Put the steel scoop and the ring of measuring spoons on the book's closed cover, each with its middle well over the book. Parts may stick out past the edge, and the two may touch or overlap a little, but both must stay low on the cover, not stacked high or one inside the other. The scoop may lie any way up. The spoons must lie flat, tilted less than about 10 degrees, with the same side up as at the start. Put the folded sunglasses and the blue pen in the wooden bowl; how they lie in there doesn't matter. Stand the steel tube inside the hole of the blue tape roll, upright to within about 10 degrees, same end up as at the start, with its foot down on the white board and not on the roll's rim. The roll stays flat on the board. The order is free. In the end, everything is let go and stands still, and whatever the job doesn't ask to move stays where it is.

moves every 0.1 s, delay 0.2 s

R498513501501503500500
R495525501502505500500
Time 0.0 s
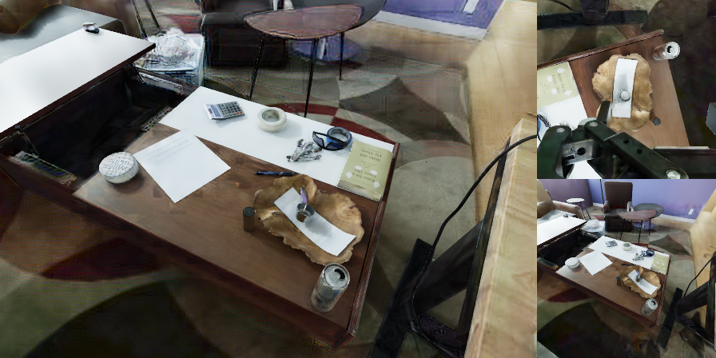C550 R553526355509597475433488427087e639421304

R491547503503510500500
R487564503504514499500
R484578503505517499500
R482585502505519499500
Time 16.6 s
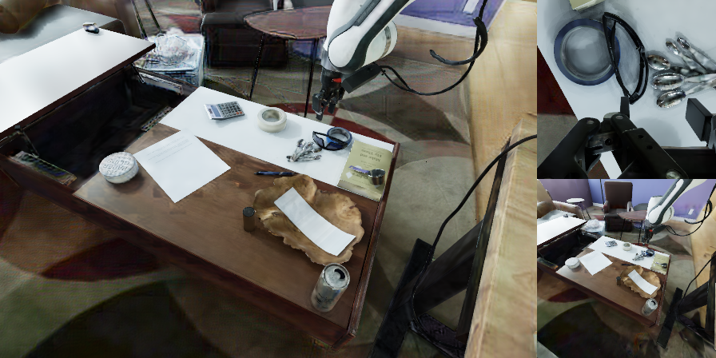C550 R552641440500600500426500433056e602495373

R501510499500499499489
R501520498500499499489
R501537498500498500476
R501550499500497500485
R499554501501498500486
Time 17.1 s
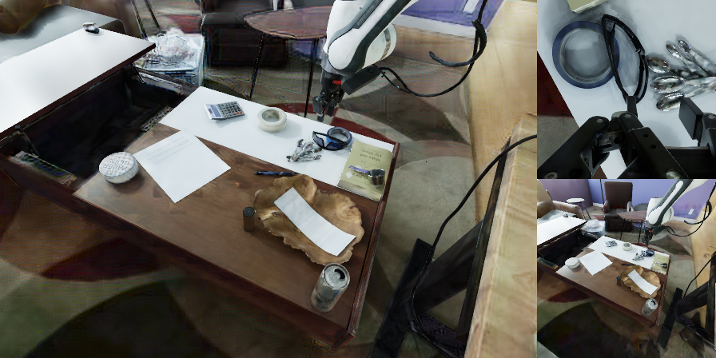C550 R552644439500600499426500433044e602497373

R497554504
R495543506
R494534508
R494524509
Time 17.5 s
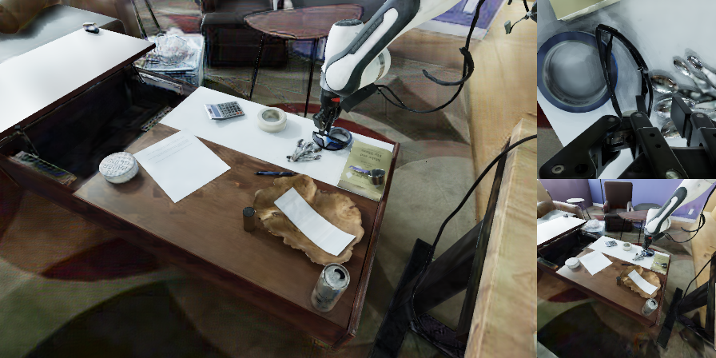C550 R554658437501600498427499432030e602509373

R495518509
R496511507
R497506506
R497502504
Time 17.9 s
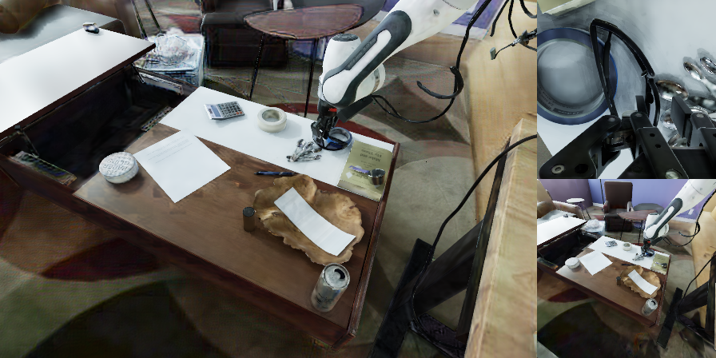C550 R553666438500600499427499432030e602518372

R497501503
R498500502
R498500502
hold
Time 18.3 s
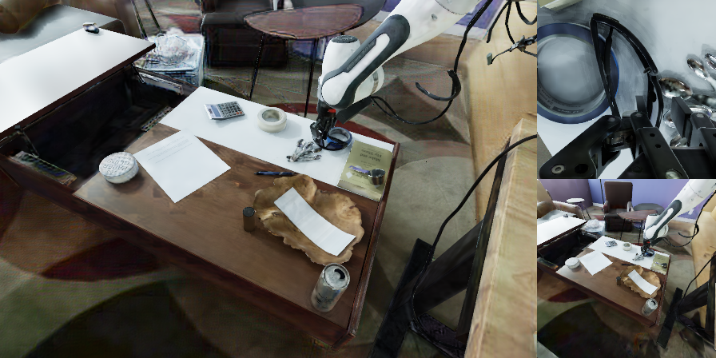C550 R553667439499600499427499431030e602520371

hold
R501501501
R502501501
hold
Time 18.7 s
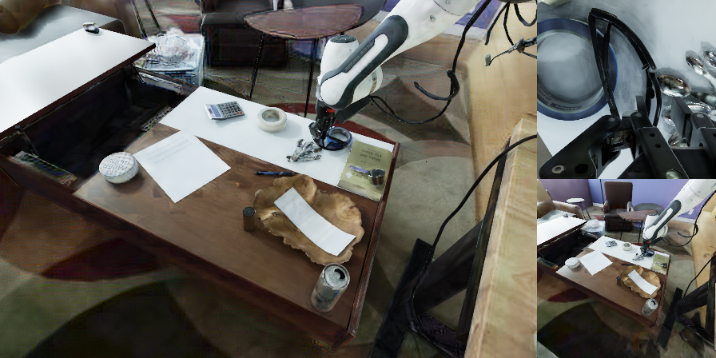C550 R552667439500600500427500431030e602520371

hold
hold
hold
hold
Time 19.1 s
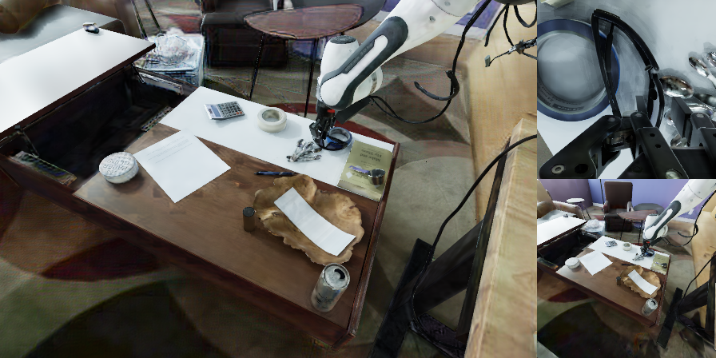C550 R553667439500600500428500431030e602521371

R500500499500500500470
R500500499500500500470
R500500499500500500473
R500500499500500500483
R500500499500500500492
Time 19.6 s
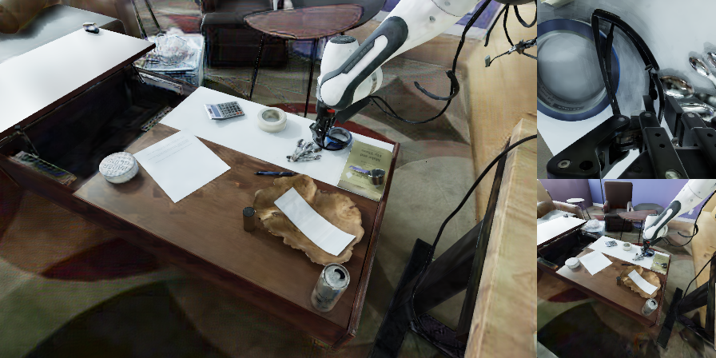C550 R553667439500600500428500431013e602521371

R500500499500500500494
R500500499500500500494
R500500499500500500494
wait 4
R500494499
R500488499
R499476498
R499464497
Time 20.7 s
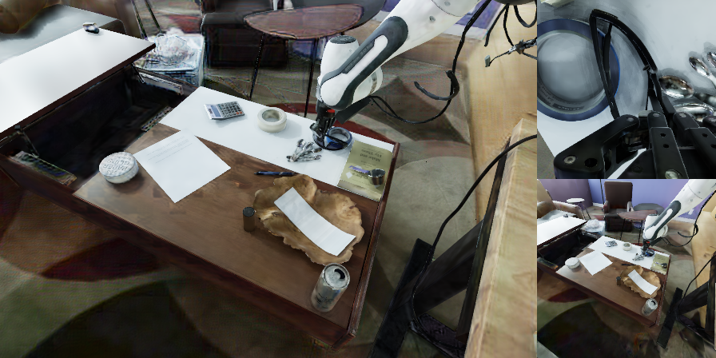C550 R553667439500600500428500431006e602520371

R499456491
R499451484
R501461484
R503472486
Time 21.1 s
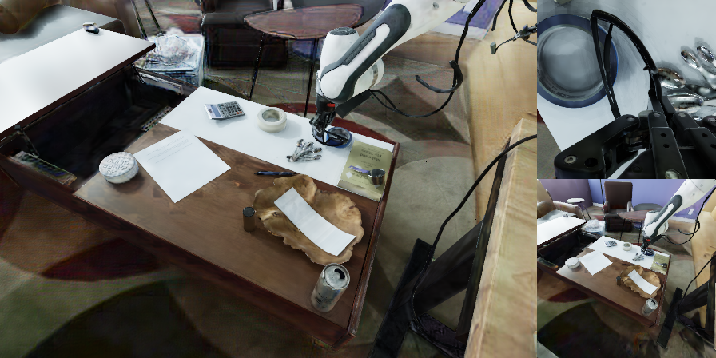C550 R551660439500600500428500430005e601514372

R505483490
R506490494
R506495495
R505499494
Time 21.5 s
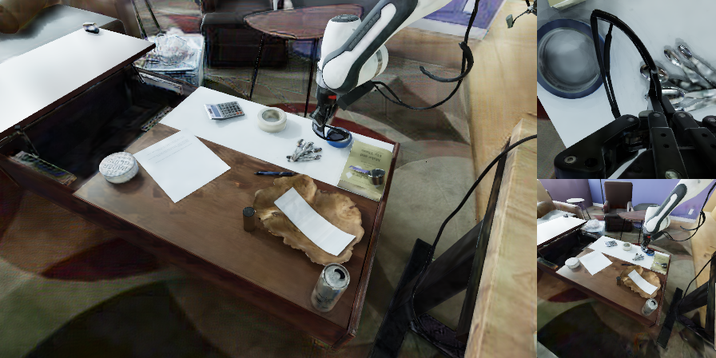C550 R550653437500600500428500431005e600505372

R503501495
R501502498
hold
R499501502
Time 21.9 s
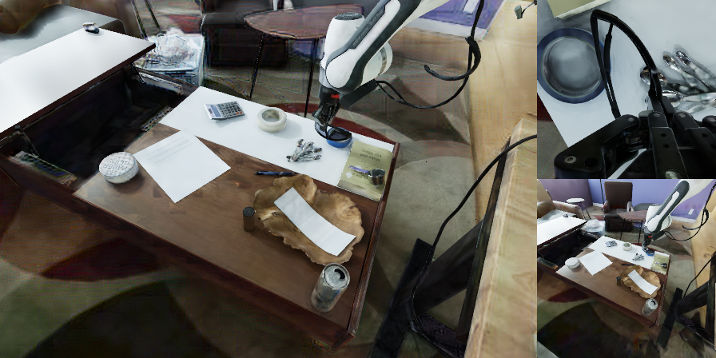C550 R552652435500600500427500431005e600502372

R498501502
R498501502
R498501502
R498501502
R498501502
R498501502
R499501502
R499502501
R500502500
